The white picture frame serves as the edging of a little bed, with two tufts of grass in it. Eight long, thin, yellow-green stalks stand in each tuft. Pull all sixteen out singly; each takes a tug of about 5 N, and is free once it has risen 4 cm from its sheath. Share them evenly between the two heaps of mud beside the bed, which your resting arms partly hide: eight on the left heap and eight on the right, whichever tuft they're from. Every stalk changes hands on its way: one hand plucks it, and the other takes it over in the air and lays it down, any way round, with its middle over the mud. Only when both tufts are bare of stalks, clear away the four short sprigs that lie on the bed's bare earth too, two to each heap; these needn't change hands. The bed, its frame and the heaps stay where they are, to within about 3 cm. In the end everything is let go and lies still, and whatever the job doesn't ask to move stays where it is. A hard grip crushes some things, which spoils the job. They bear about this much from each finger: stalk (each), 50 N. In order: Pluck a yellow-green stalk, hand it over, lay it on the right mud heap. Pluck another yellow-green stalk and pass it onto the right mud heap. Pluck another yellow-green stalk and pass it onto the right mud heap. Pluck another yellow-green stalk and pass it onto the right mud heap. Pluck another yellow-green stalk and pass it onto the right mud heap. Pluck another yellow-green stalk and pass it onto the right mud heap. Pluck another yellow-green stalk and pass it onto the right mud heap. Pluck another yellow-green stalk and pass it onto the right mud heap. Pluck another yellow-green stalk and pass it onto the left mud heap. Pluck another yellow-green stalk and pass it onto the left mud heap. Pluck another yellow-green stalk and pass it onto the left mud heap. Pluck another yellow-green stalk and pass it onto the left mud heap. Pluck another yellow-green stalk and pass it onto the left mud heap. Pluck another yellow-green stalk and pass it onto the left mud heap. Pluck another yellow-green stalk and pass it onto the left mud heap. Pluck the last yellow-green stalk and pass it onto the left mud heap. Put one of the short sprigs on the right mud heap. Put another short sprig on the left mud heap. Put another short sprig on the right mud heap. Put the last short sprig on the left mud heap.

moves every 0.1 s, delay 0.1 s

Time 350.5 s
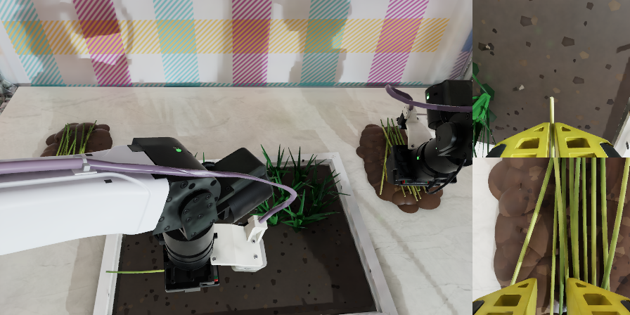C548 R581645368498588547600502500019 L486634315493597521517522404003

R504453498503501499500 L439455543503467497498
R505445503506501499500 L447461551503471497498
R505438510510501499500 L454470556504474496498
R505432518515501498500 L456480558503476497498
R505427526519501498500 L455490557502477497498
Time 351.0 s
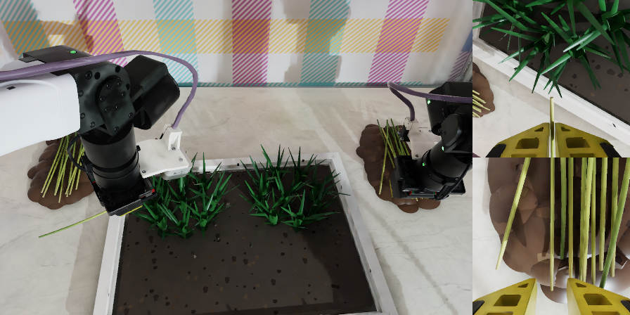C548 R581645357498595530600503499019 L458623339484597518560524423003

R505425530522501498500 L457492558503478497498
R505426531522501498500 L458494558504478497498
R505428530522501498500 L460496559504478497498
R505430531522501498500 L460498559504477497498
R505432530522500498500 L459500559504475497498
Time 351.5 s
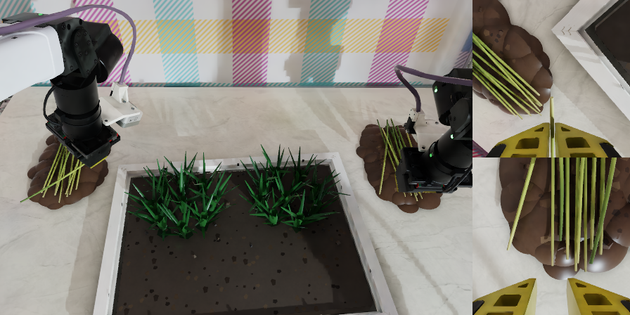C548 R581638356498595530600502499019 L437629366479597513580524445003

R505434531522500498500 L464508549504474497498
R505435531523501498500 L470515540503474497498
R505437532523501498500 L484517520502478497498
R505438532523501498500 L496514510502482498498
R505439533523501498500 L504500500502488498498
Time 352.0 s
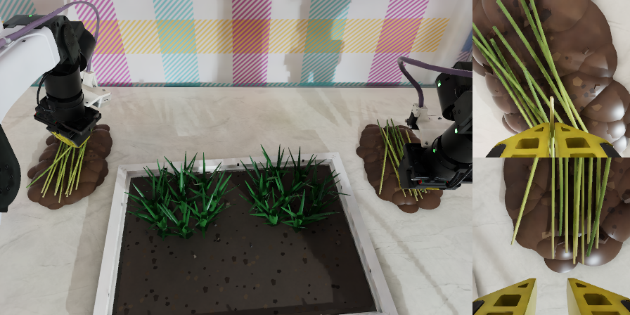C548 R581636356498596529600503499019 L423641383477597508592524468003

R506440533523500498500 L506489502504492498498
R506440534524500498500 L507484503505495499498
R505440534524501498500 L507483503505496499498
R504445531522500498500 L507483503504497499498
R503458526518500498500 L507483503504497499498
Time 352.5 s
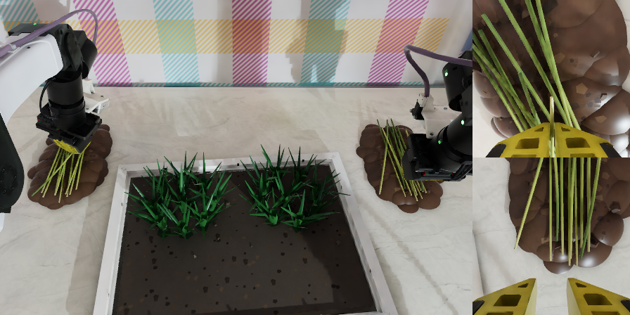C548 R582627359499593538600502499019 L423643382477597506594523474003

R502475518512500499500 L505484503504498499498
R502490511507500499500 L504487502503499499498
R501498506503500500500 L504490500
R501499504 L504490501
L504491502
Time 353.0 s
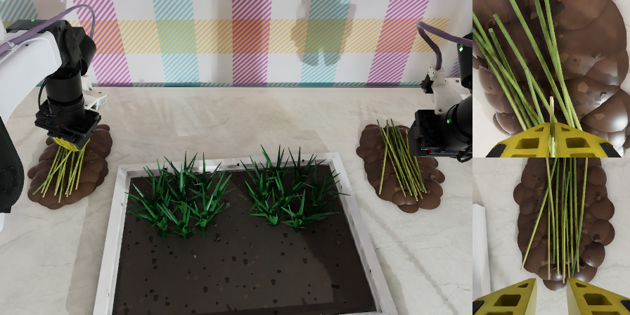C548 R582621364499588547600501499019 L423642382477597506594524477003

L503491502
L502493501
L501493501
L501494501
L501494501
L501494501
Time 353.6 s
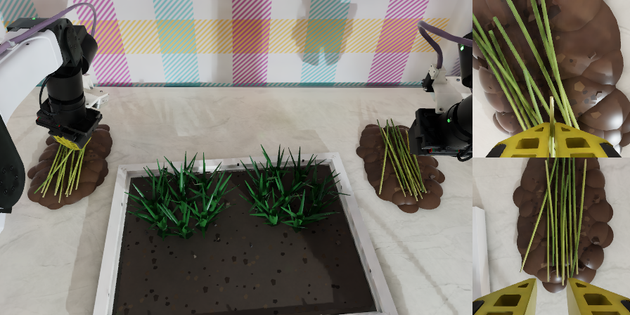C548 R582621364500588548600501499019 L423641383477597507594524477003

L501496501
L500499500
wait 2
L500505500
L500509500
L500513500
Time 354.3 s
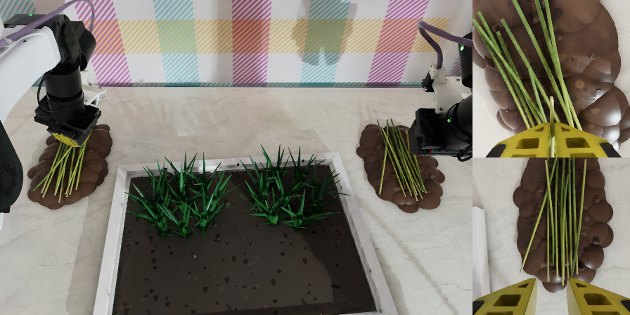C548 R582621364500588548600501499019 L423639383477597508594524477003

L500518500
L500518502
L500517505
L500511507503500500518
L500508507503500500518
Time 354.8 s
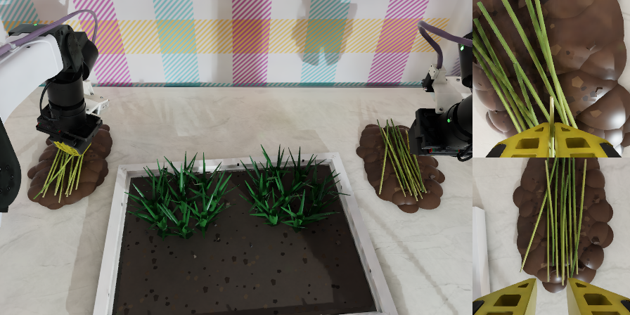C548 R582621364500588548600501499019 L423643381477597505594523476005

L500505506503500500513
L500505505
L500506504
L500506504
L500495502
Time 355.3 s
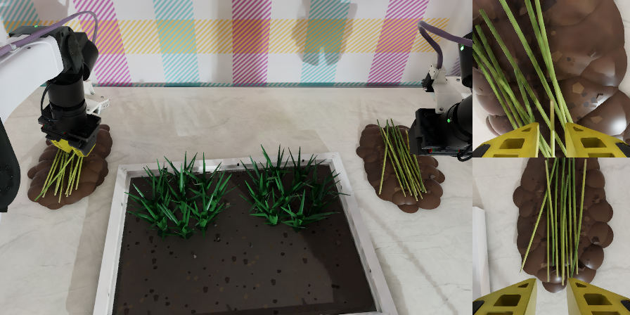C548 R582621364500588548600501499019 L423644382477597507594524477019

L500485501
L500466495
L501447489
L501442476
L500444466
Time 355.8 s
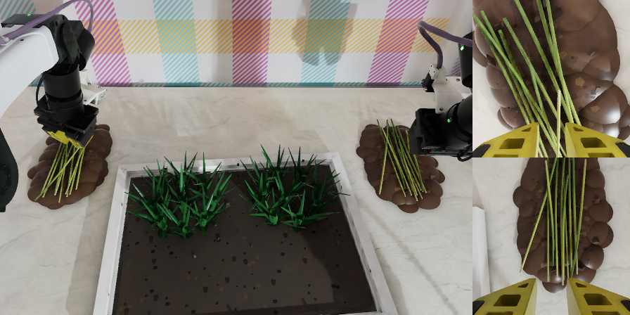C548 R583621364500588548600501499019 L423636382477597510594524478019

L500458465496500500500
L500476467494500500500
L500496476492500500500
L500508482491500500500
L500510487492500500500
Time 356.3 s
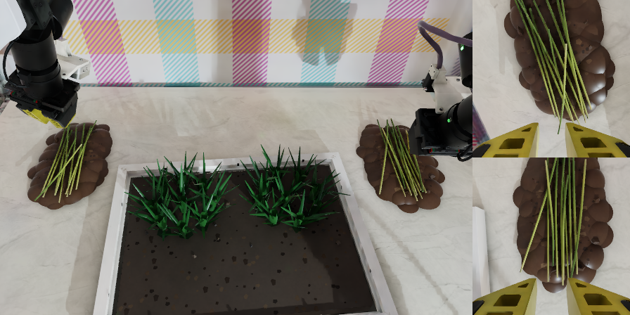C548 R583621364500588548600501499019 L423619375478596515594525479019

L501509489493500500500
L500509490493500500500
L501509490493500500500
L500508492494500500500
L500508495496500500500
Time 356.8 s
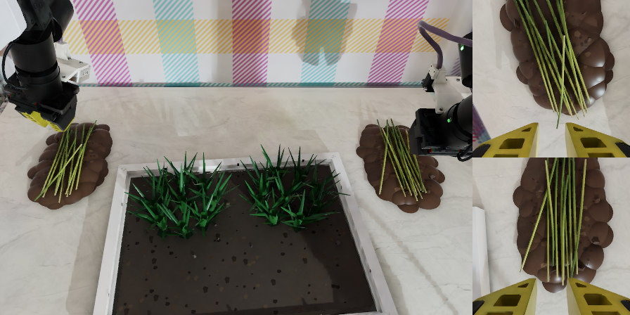C548 R583621364500588548600501499019 L423619373478597512594524478019

L500507498
L500507500
L500507500
L500506500
L500506500
L500505500
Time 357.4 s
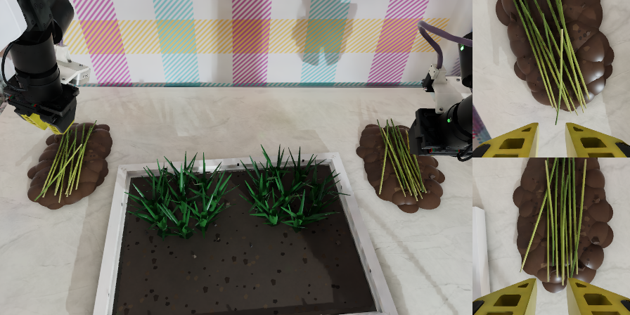C548 R583621364500588548600501499019 L424619372478597510594524477019

L500505501
L500504501
L500503501
hold
hold
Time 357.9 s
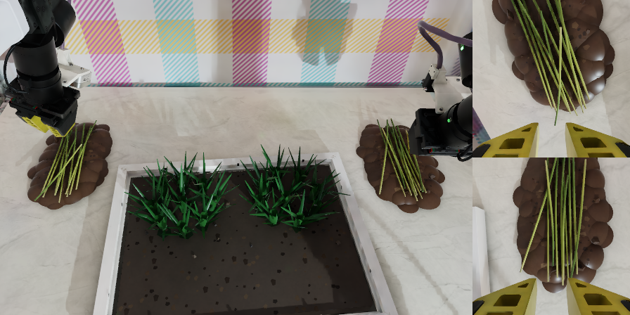C548 R583621364500588548600501499019 L424621371478597508594524477019

L500499502
L500499502
L500499502
L500499502
L500499502
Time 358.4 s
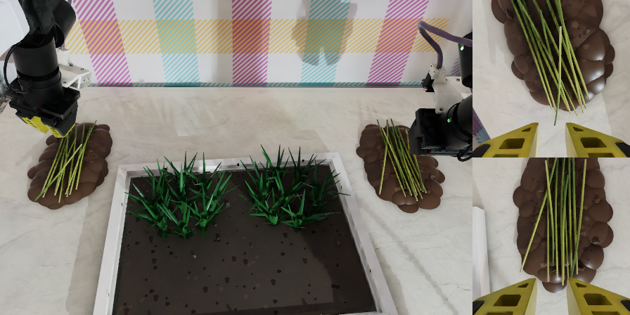C548 R583621364500588548600501499019 L424621371478597508594524477019

hold
hold
hold
hold
hold
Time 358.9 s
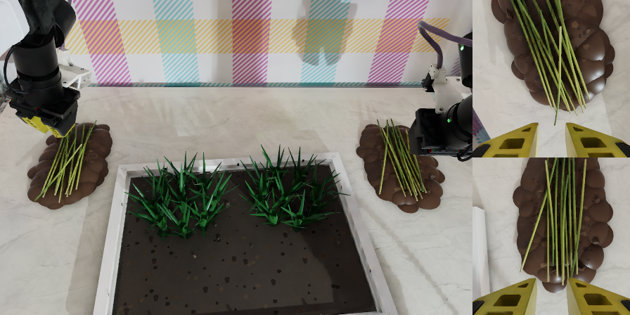C548 R583621364500588548600501499019 L424621371478597508594524477019

hold
L500499502
L500499502
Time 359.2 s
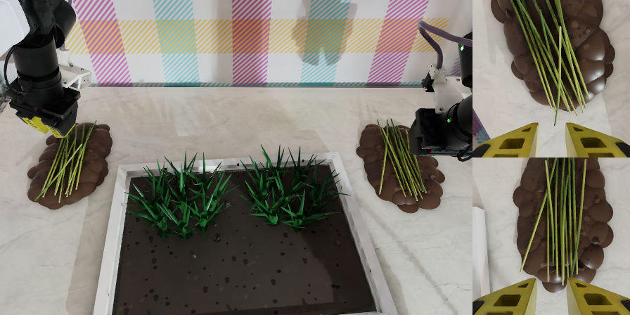C548 R583621364500588548600501499019 L424621371478597508594524477019

L500499501
done
